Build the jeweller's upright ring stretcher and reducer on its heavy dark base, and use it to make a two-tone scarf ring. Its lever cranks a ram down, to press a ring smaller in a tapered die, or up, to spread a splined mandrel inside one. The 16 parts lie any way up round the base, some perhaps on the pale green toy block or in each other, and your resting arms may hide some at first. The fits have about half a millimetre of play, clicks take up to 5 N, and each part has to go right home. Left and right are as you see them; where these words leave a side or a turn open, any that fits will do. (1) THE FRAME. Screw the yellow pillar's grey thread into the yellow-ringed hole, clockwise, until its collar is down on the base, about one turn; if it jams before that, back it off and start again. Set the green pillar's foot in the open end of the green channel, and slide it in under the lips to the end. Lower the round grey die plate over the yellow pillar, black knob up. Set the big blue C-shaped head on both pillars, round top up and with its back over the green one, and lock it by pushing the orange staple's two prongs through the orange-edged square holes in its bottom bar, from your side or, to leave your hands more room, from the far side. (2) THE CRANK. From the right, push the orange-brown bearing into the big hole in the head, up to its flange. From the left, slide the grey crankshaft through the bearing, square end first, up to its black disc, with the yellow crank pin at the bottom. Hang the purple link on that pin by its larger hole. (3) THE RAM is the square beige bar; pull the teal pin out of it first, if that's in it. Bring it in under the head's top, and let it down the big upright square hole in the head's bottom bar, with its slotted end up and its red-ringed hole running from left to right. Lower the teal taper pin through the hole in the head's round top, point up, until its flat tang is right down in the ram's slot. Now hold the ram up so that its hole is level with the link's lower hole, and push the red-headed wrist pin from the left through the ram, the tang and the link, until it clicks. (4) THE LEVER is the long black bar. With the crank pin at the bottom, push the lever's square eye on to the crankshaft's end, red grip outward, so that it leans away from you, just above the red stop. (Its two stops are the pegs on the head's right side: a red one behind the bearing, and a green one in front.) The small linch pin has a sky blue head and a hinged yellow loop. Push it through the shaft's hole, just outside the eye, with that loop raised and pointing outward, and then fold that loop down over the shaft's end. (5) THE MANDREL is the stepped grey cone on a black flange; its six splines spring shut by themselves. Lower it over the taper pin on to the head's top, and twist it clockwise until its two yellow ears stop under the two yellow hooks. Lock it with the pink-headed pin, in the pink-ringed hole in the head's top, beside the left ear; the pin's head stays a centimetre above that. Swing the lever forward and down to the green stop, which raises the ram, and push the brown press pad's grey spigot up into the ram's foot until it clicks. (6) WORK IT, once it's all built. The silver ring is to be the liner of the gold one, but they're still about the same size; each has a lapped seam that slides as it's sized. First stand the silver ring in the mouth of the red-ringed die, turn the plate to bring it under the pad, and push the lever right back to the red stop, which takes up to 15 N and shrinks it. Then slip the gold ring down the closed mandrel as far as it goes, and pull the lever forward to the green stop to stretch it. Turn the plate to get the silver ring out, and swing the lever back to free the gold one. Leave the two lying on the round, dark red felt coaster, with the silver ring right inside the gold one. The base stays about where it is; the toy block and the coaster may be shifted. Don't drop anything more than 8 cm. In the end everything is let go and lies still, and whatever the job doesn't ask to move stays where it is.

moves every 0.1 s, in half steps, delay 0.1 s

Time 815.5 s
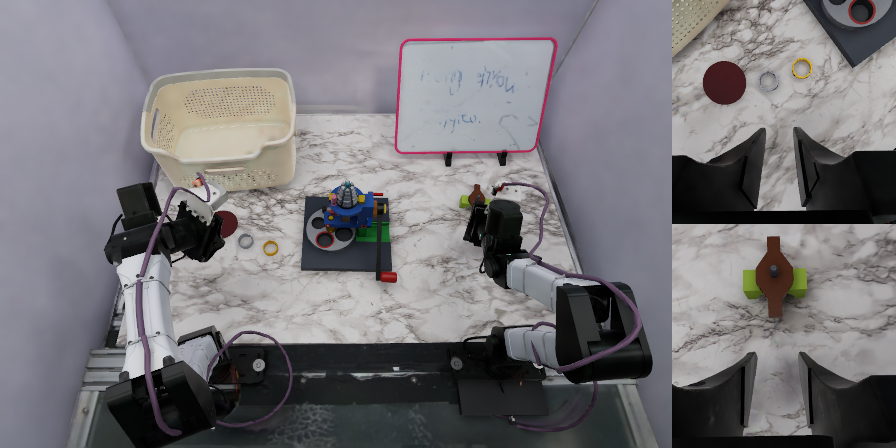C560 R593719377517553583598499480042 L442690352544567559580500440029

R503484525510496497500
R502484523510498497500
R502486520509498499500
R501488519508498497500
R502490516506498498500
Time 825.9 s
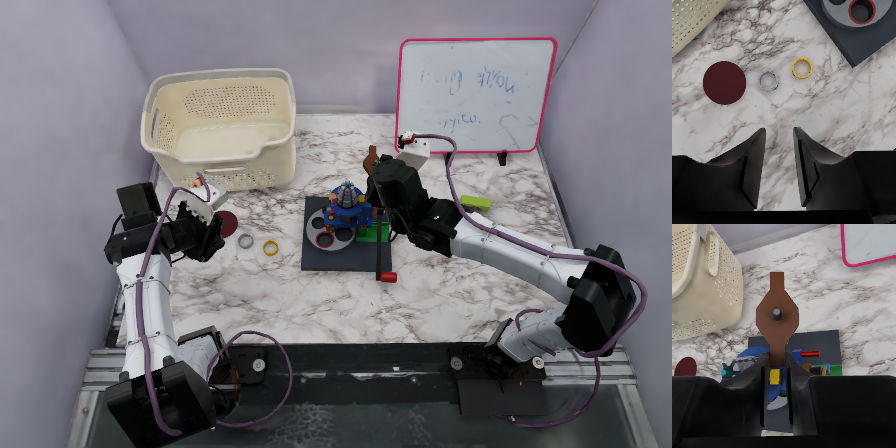C560 R522674379486537592595532502015 L442690352544567559580500440029

R487492475500506503490
R487490475500506503490
R487488475501504504490
R488488477501504504490
R488486477501504504490
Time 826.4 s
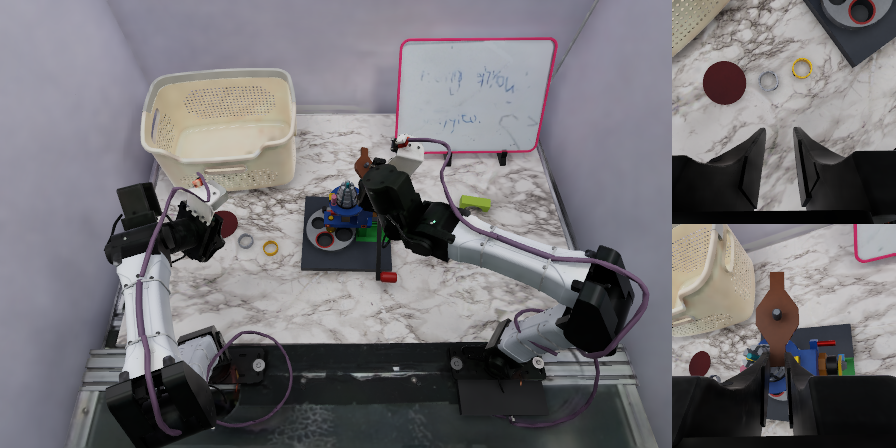C560 R518671375483536592594535504015 L442690352544567559580500440029

R488484477499506506490
R485484476499506506490
R486490473498504504490
R486498473
R487504472497504500490
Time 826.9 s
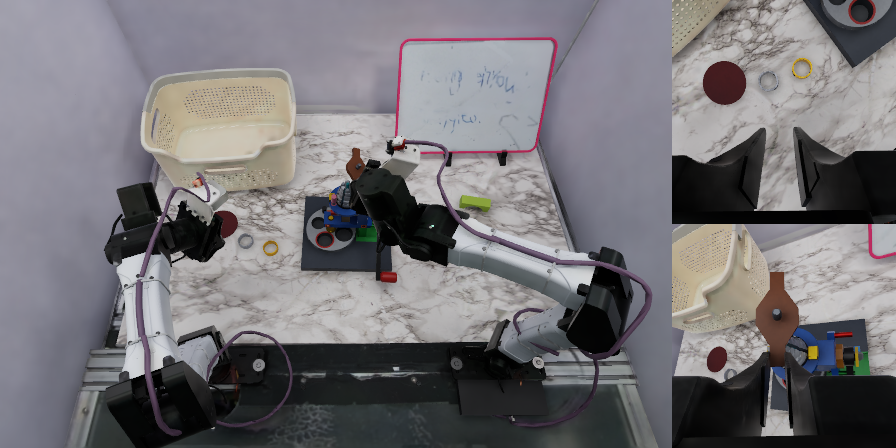C560 R513667370480535592592539505015 L442690352544567559580500440029

R487504472497504500490
R486504473498504501490
R486506473
R483506473497504500490
R483506473497504500490
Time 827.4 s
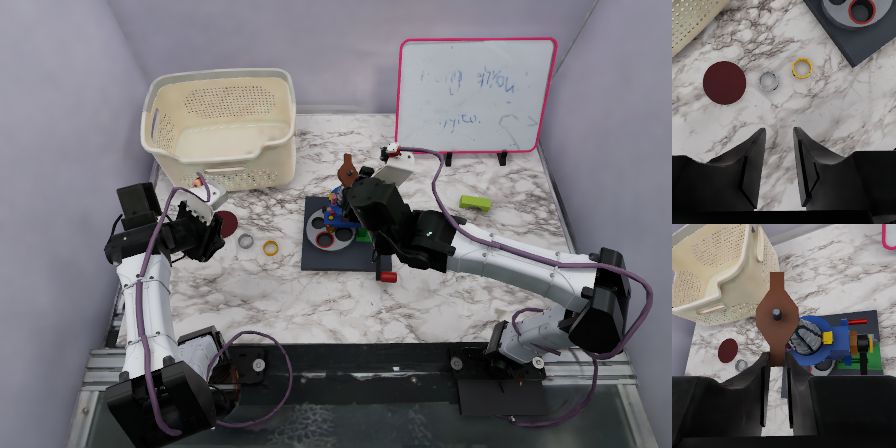C560 R509664365477534591591541508015 L442690352544567559580500440029

R483516476
R483526476495504496490
R483536476494504495490
R483538476494504492490
R484536477494504492490
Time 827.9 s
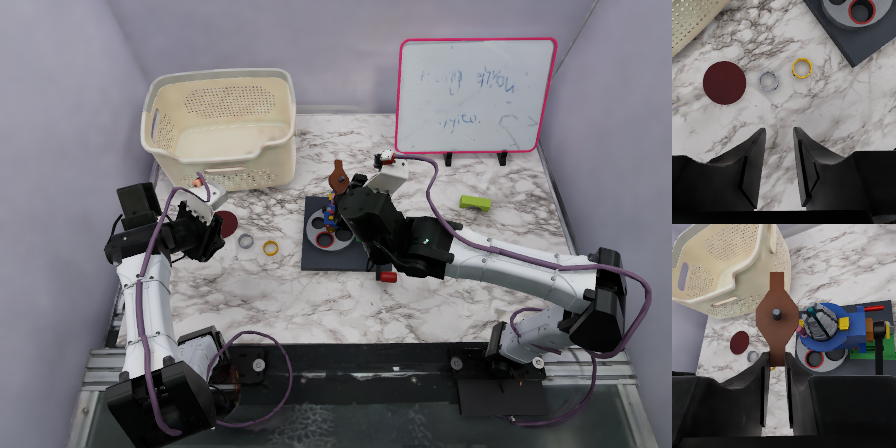C560 R505664359474535590589544509015 L442690352544567559580500440029

R486534481495504494490
R488532484495506494490
R492532486497506492490
R491530487497506492490
R493530487497504492490
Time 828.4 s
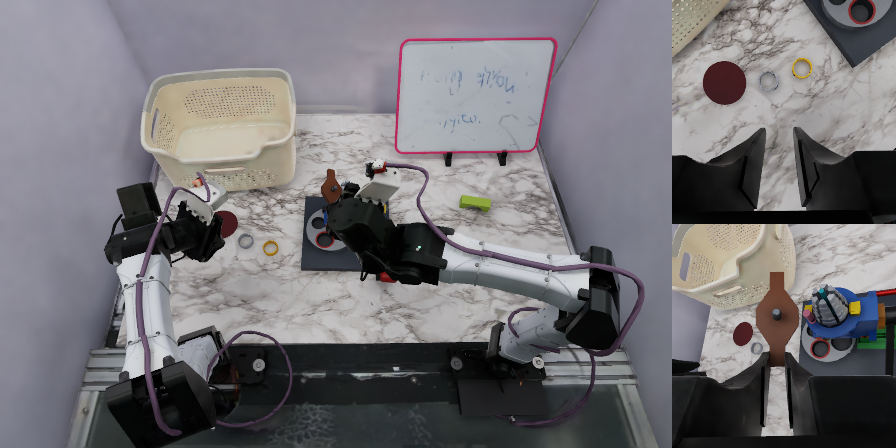C560 R501665355472536589589544510015 L442690352544567559580500440029

R493530487497504492490
R497528492499506491490
R499526496499506491490
R502526499500506493490
R504524502500506493490
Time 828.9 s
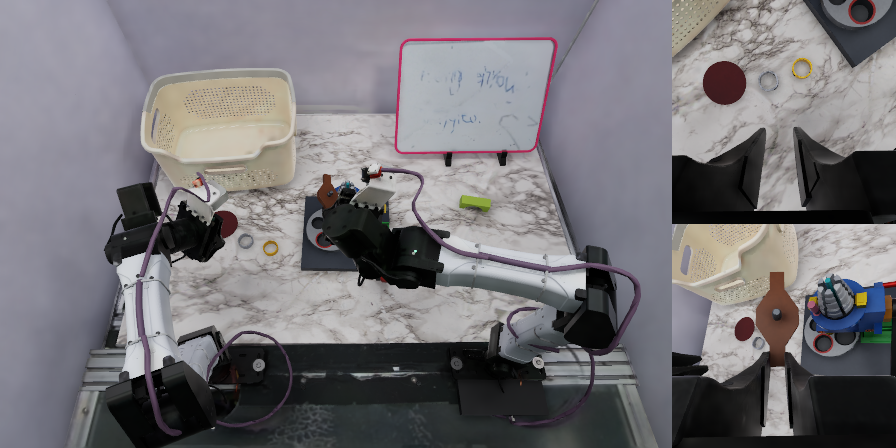C560 R500666354472537589589545510015 L442690352544567559580500440029

R504524502500506493490
R504524502500506493490
R503524500500506493490
R503522500500504493490
R504514499499502496490
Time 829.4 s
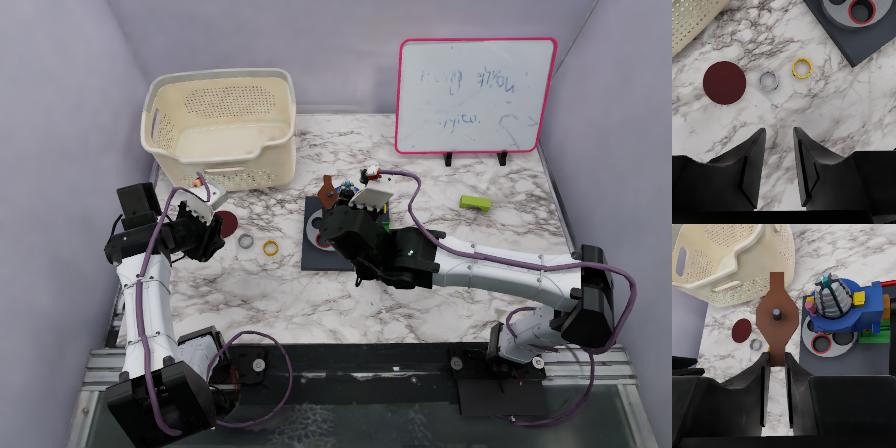C560 R500668354474537589590543508015 L442690352544567559580500440029

R504508499
R504506499
R504506499
R503504498
R502506499
R502504499
R502504499
hold
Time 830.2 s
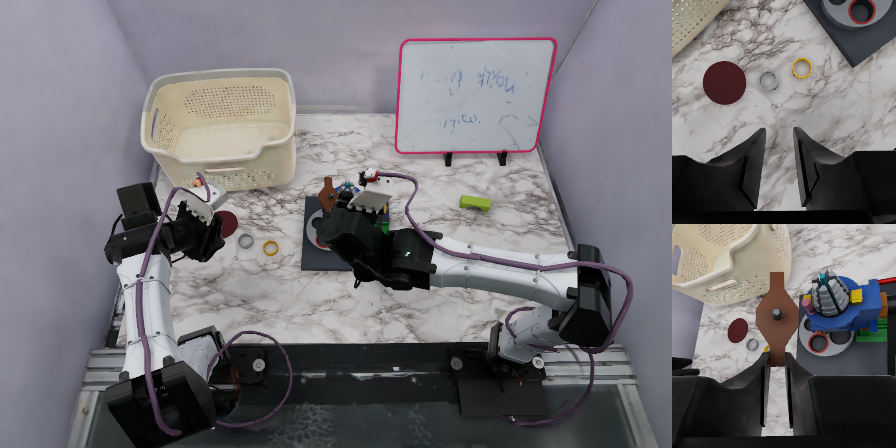C560 R500669354475538589590542507015 L442690352544567559580500440029

R492518486498500497490
R483532473495498494490
R475548461494498492490
R471560459493498490490
R481568467493500487490
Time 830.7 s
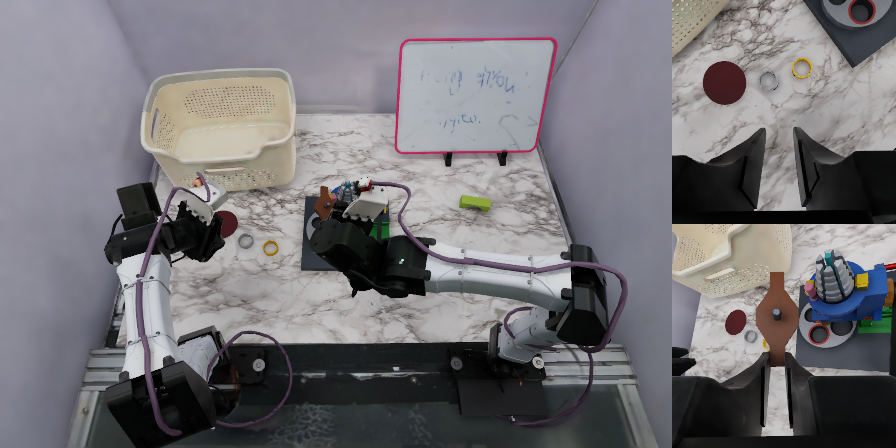C560 R497674349474540588591539509015 L442690352544567559580500440029

R493570476495504486490
R500574483496506484490
R503576483497506482490
R507578485496506481490
R513578488498506480490
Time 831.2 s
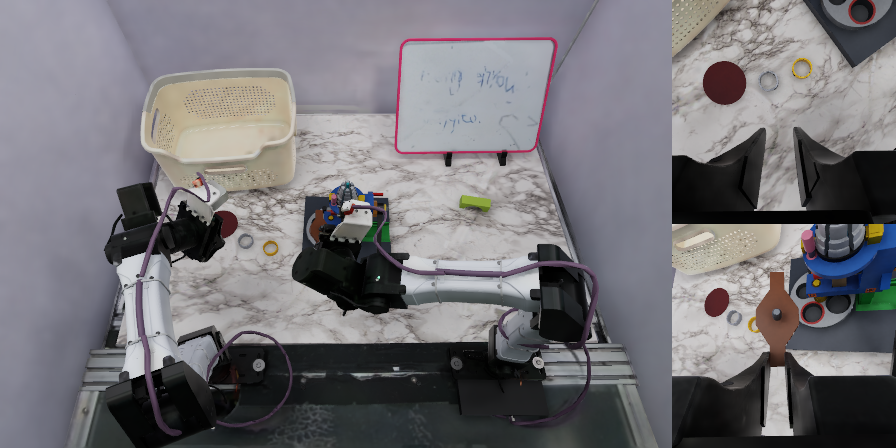C560 R496688344479546586595531507015 L442690352544567559580500440029

R519574492499508478490
R523574494499508478490
R528574495501508477490
R532574497501508477490
R536572499503508476490
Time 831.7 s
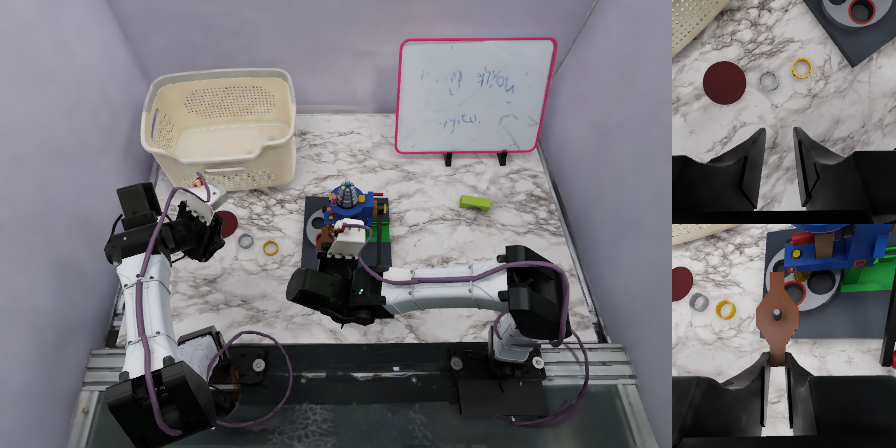C560 R499702342487550586598519504015 L442690352544567559580500440029

R537570500503508476490
R537566508504508478490
R540560515504508478490
R529538516506506484490
R524532520505506487490
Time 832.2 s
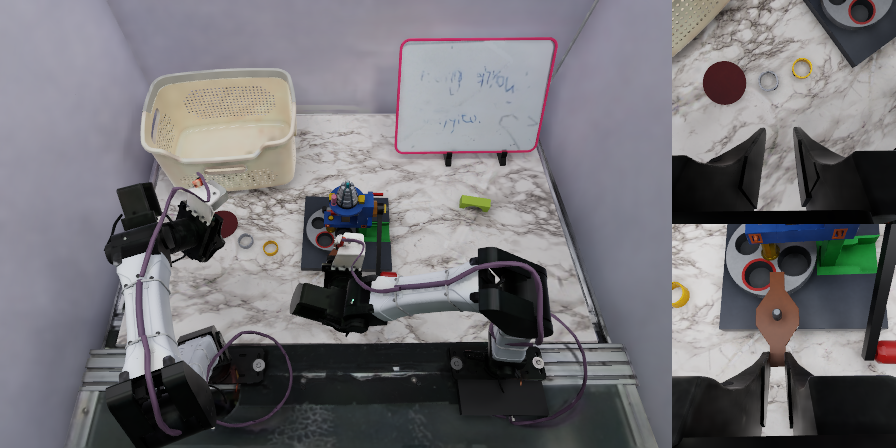C560 R505714341496552585600505501015 L442690352544567559580500440029

R521526522506506488490
R523530525505508487490
R522524521505506489490
R516514526504504492490
R510504527505504494490
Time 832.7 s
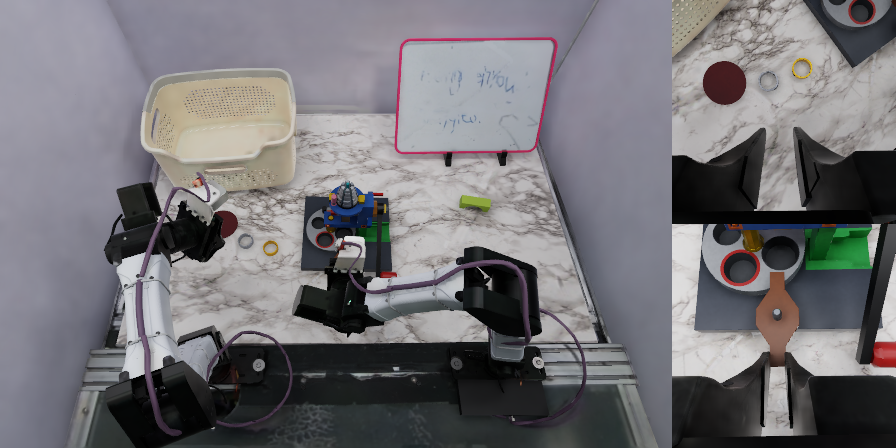C560 R508719343500552585600502499015 L442690352544567559580500440029

R506498533505502497490
R506498533505502497490
R505500531504502495490
R504500529504500495490
R503500525504500495490
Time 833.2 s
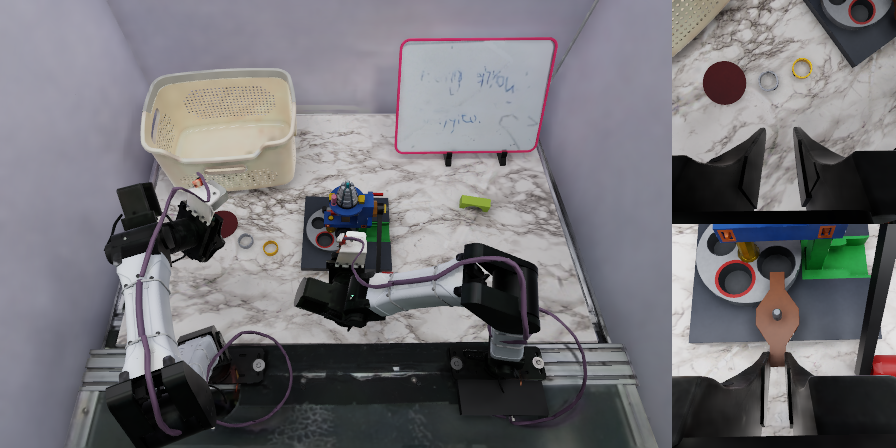C560 R508719347501551586600502498015 L442690352544567559580500440029

R502500520
R505502514
R505504511
R507504510
R507504510
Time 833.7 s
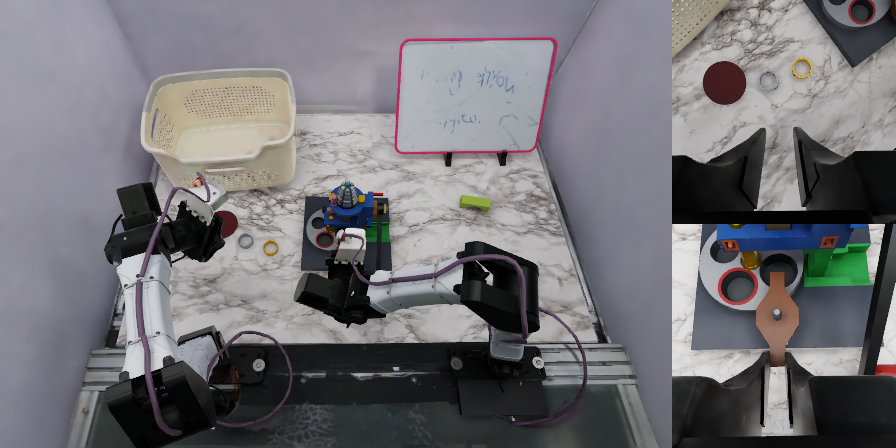C560 R508719348500550586600502499015 L442690352544567559580500440029

R506504508
R505504506
R504502502
hold
hold
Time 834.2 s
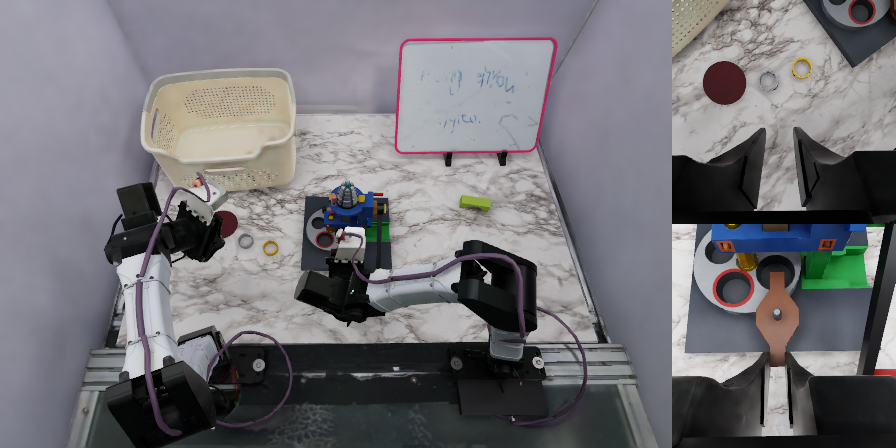C560 R509719349501550586600500499015 L442690352544567559580500440029

hold
R501500502
R504502502502500499490
hold
hold
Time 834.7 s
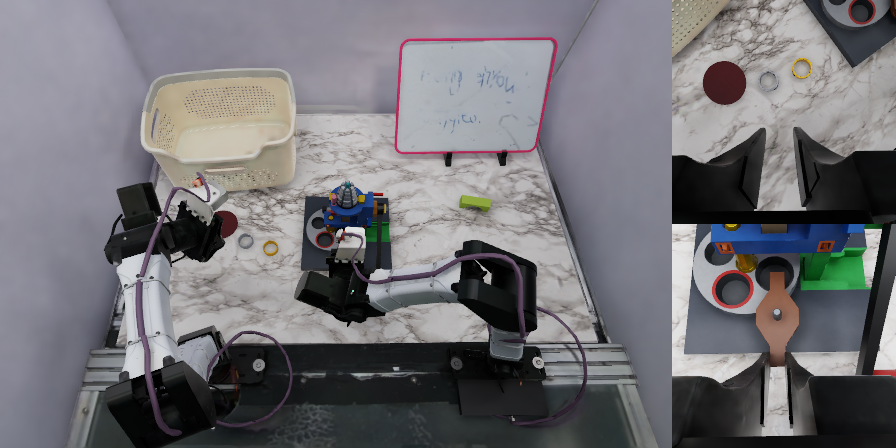C560 R509719349502550587600499498015 L442690352544567559580500440029

R500502524
R498504546
R498508563
R494510561
R488510538497494502490
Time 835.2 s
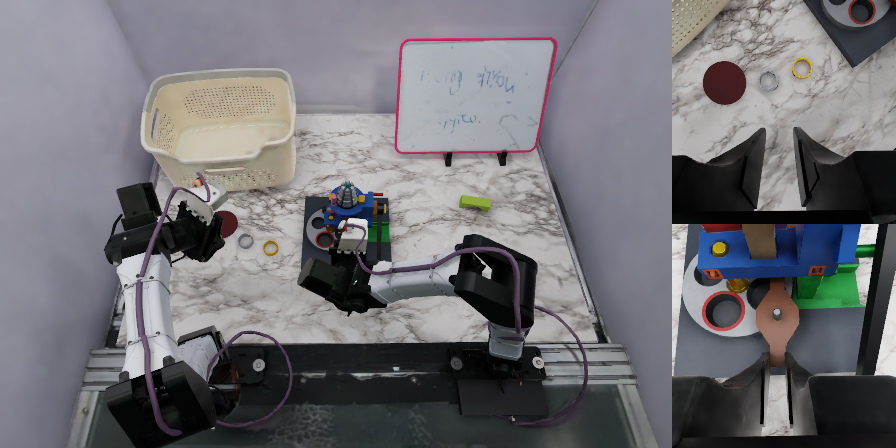C560 R511720358506547588600498495015 L442690352544567559580500440029

R482512523495492503490
R479512512494490505490
R479514512494492505490
R482514513494492505490
R483512514494492505490
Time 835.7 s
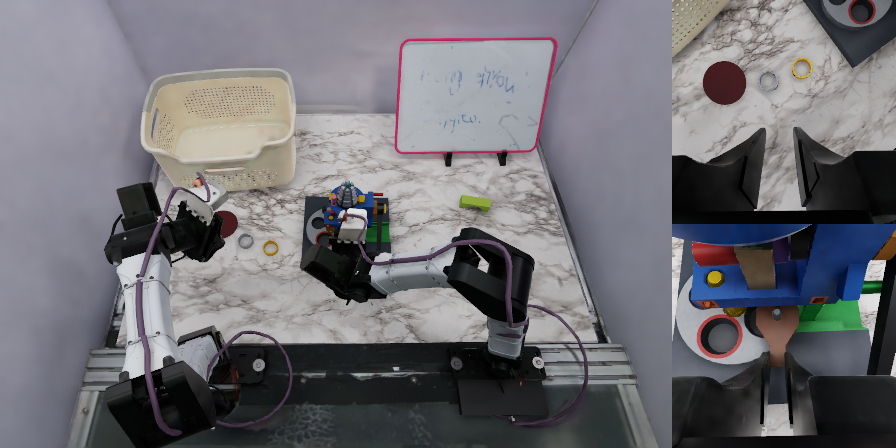C560 R511720363506546588600497495015 L442690352544567559580500440029

R483508514492492506490
R482508513492492506490
R481506514493494507490
R479506515493494507490
R479504508495494506490
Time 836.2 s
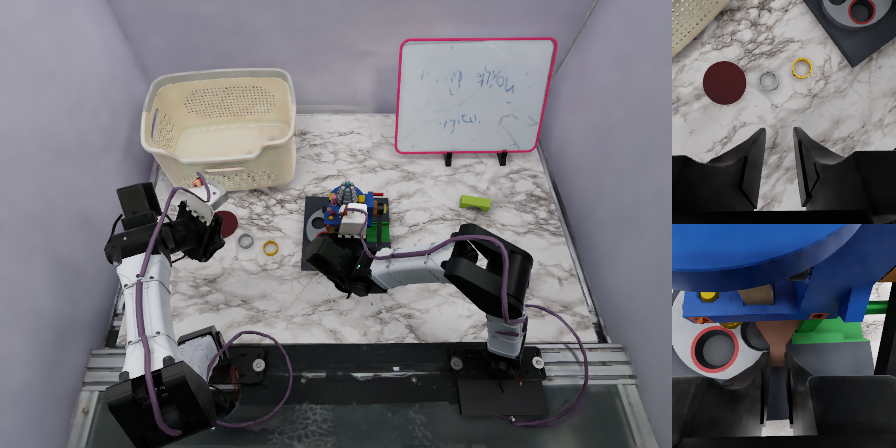C560 R512721366506547588600496495015 L442690352544567559580500440029

R479502508495494506490
R479502505495494506490
R479502505495494506490
R478502504495494506490
R478502501495494506490
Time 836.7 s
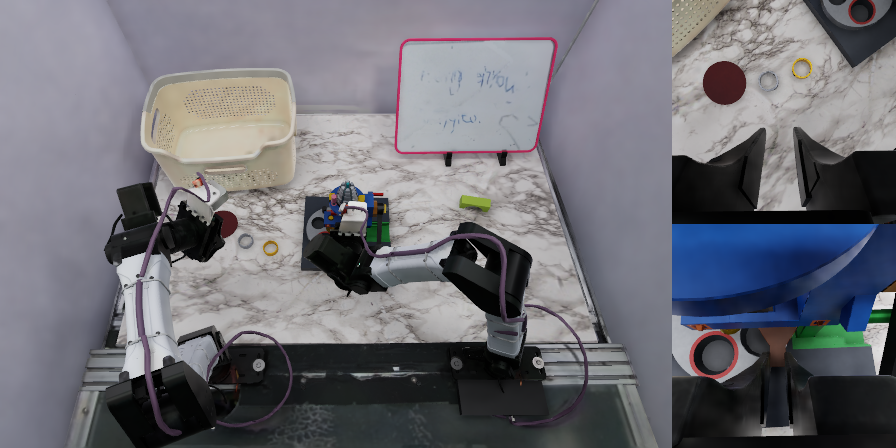C560 R512721367506547588600496495015 L442690352544567559580500440029

R478502501493494507490
R478502501493494507490
R478502501493494507490
R482502498495494506490
R485502496496496505490
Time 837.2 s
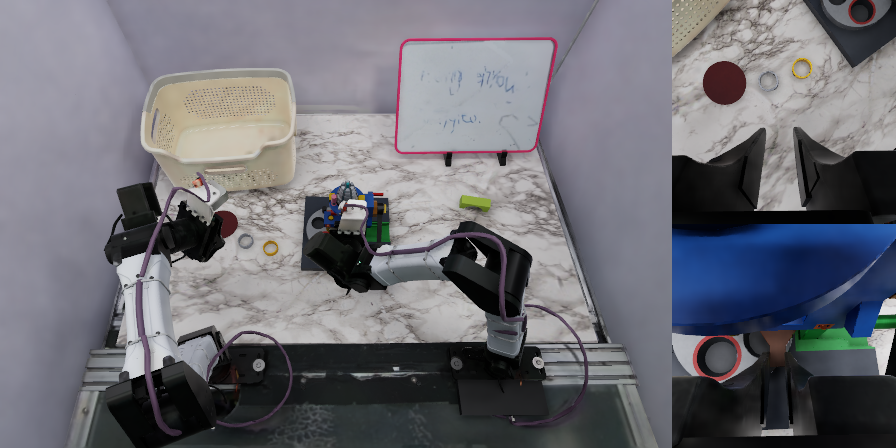C560 R511721368504548587600498497015 L442690352544567559580500440029

R489502495
R492502496
R493500497
R494500499
R494500499
R494500499
hold
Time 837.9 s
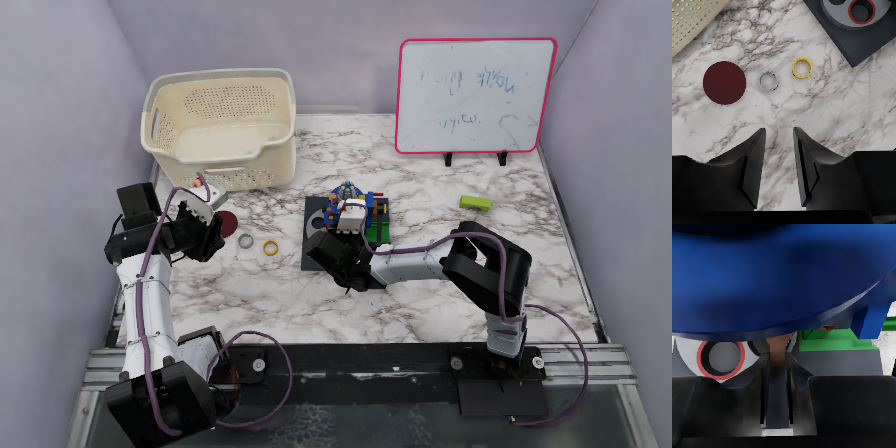C560 R510721368503549587600498497015 L442690352544567559580500440029

hold
hold
R497500495
R494502492
R495502494
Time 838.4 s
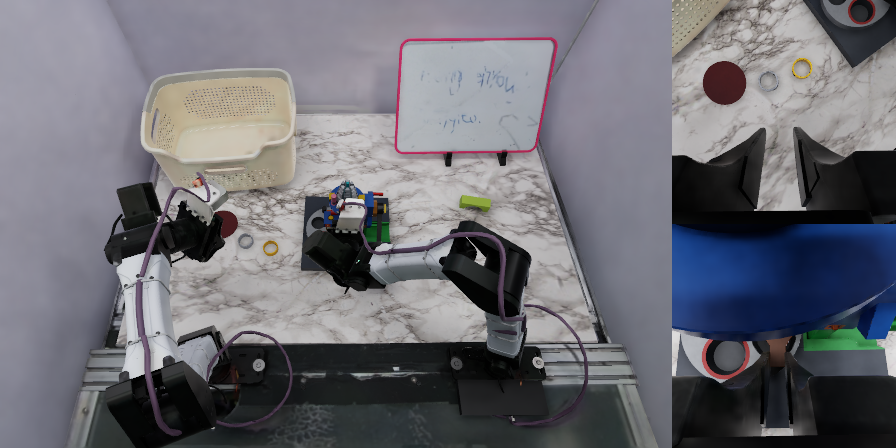C560 R509721368502550587600500498015 L442690352544567559580500440029

R498502494
R503502493
R505502494
R505502494
R508502494
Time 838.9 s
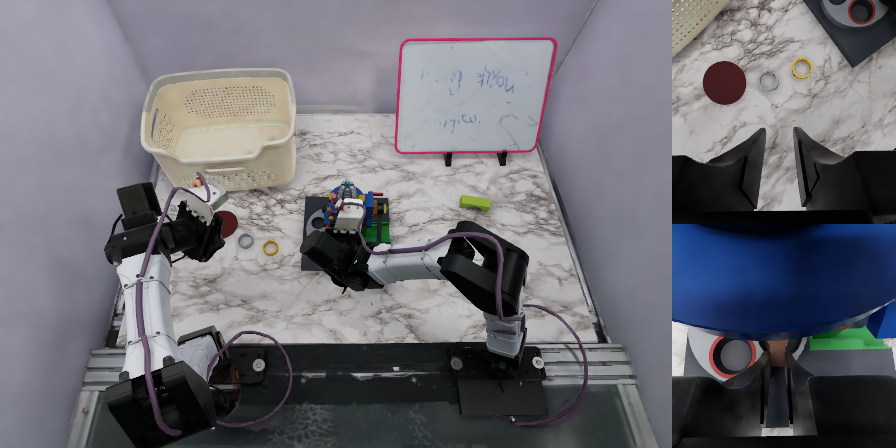C560 R508721368501550587600501498015 L442690352544567559580500440029

R506502495
R506502495
R506502495
R506502495
R506502498
R507502500
R507502500
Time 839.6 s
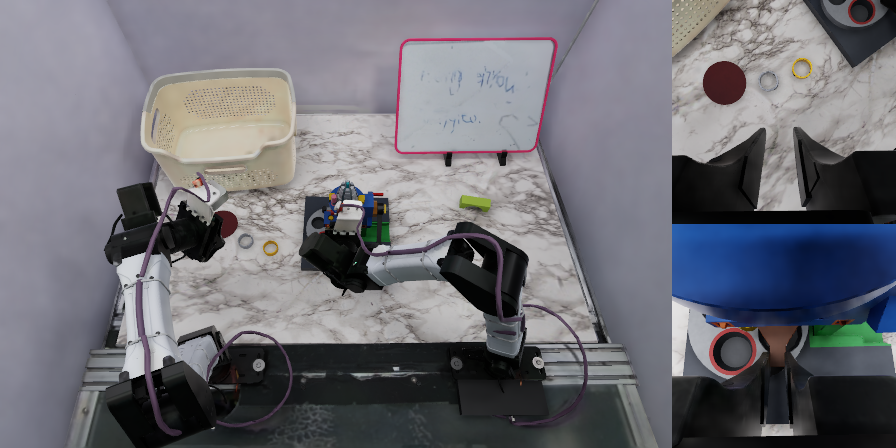C560 R508721367502549587600501498015 L442690352544567559580500440029

R506502501
R506502501
R506502501
R506502501
R506502501
R507500503
R508498504
R512498503
R515498504
R515498504
R514498502
R513498501
R513498501
R513498501
R511498502
R507498503
R502498503
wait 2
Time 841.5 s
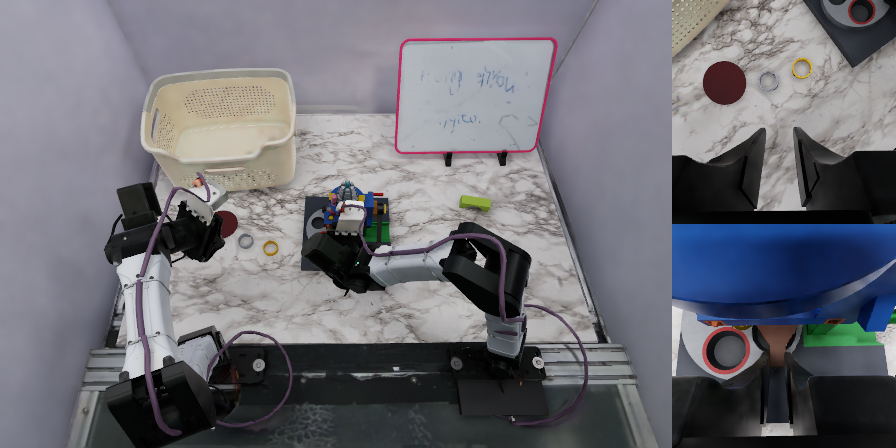C560 R509721367502549587600499498015 L442690352544567559580500440029

hold
hold
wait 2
R497498500501498502519
R497498500501498502519
R497498500501498502517
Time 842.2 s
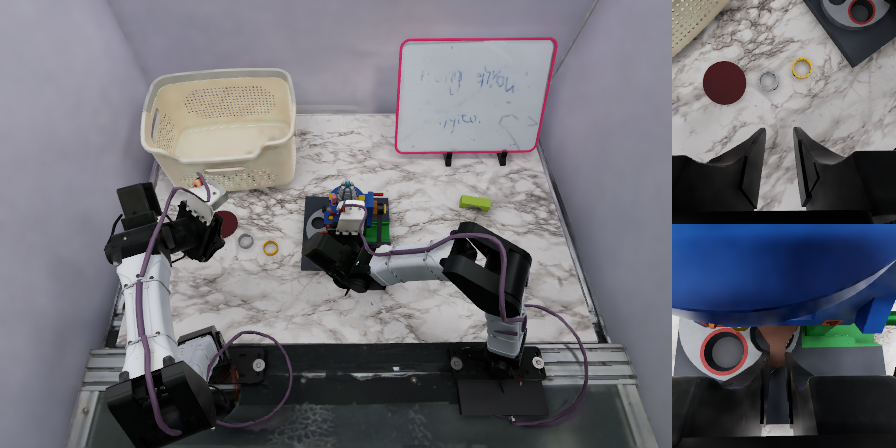C560 R511721367503549587600498498031 L442690352544567559580500440029

R490500500
R487498499
R490500500
R490500500
R493498500
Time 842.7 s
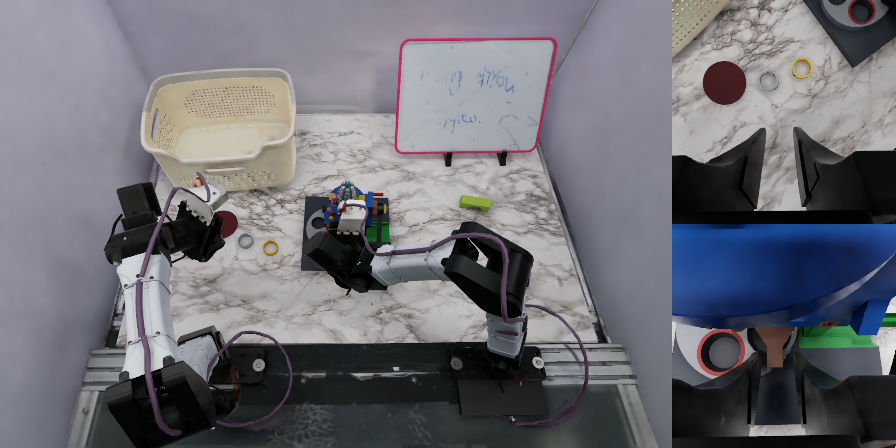C560 R510721367502549587600499498032 L442690352544567559580500440029

R496498501
hold
hold
R499492488
R499488478
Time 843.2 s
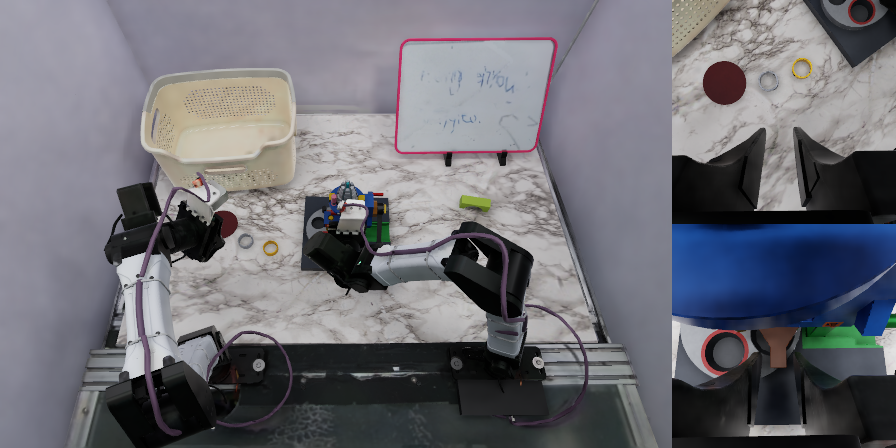C560 R509721367501549587600500499032 L442690352544567559580500440029

R501484470
R500482473
R503478473
R506476478
R508472480
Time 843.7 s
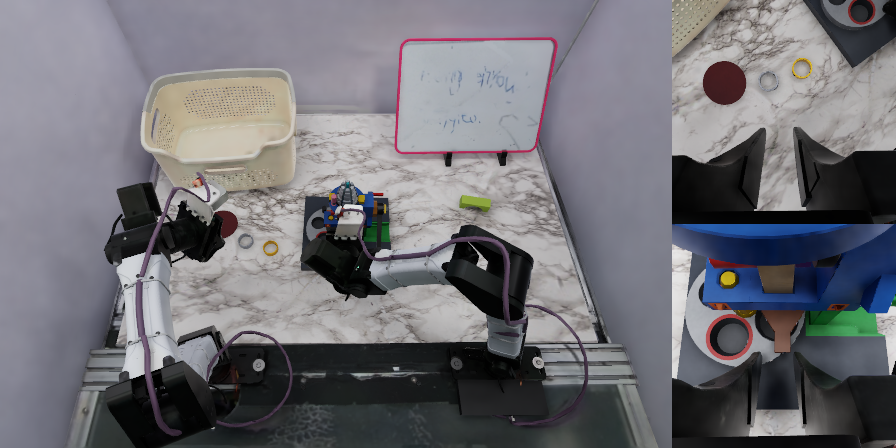C560 R509721363500551586600499500032 L442690352544567559580500440029

R506470481
R507468483504504502500
R506466484504504502500
R506468488507506503500
R505472494507506503500
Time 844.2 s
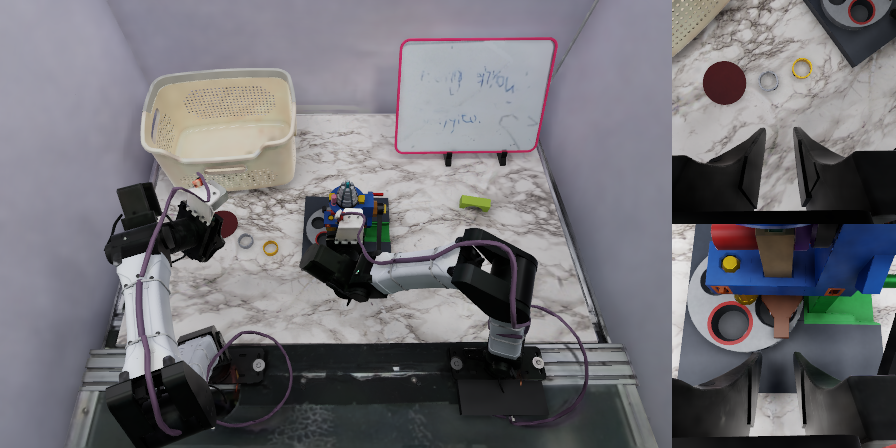C560 R509720360500552585600498501032 L442690352544567559580500440029

R506474498507506503500
R506476501507506503500
R506474501507506503500
R506474501507506503500
R504476502506504501500
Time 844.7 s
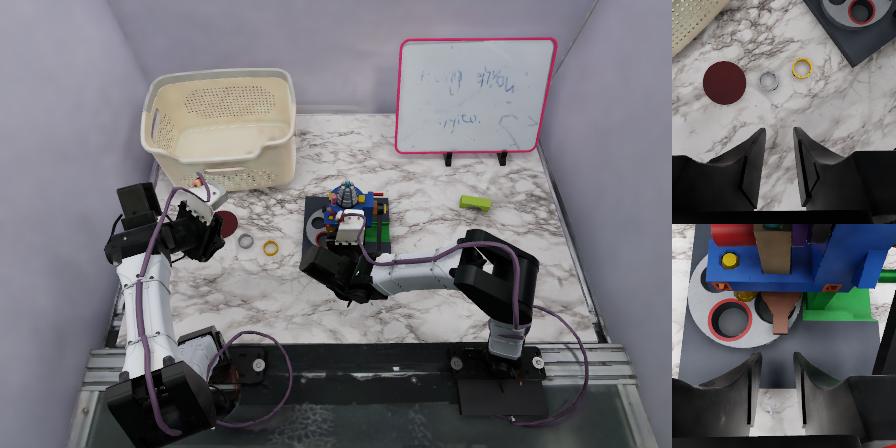C560 R509719359501551586600499500032 L442690352544567559580500440029

R501482502
R500490503
R497494502
R494496502
R491496501
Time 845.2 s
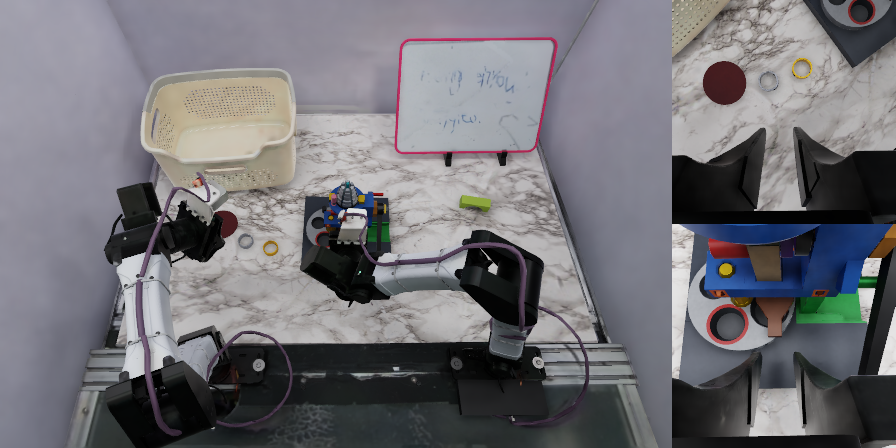C560 R510717359502550587600498499032 L442690352544567559580500440029

R492496503
R494498502
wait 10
R499508513
R499512523500502500500
R500514524
